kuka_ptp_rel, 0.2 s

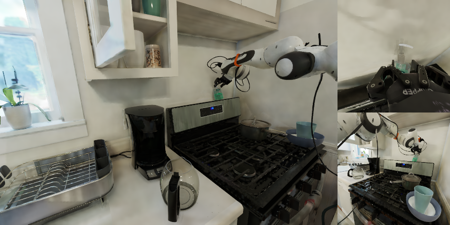R joints -12 43 -12 -60 33 153 156, 882 -301 391, 78 -12 -61, -22 -97 -8, 62. Camera 50 669 453, 85 -48 -22, -50 -87 -4

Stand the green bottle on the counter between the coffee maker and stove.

PTP_REL {A1 1.54, A2 0.56, A3 -3.01, A4 0.59, A5 2.97, A6 -0.71, A7 -0.84}
GRIP(62.1)
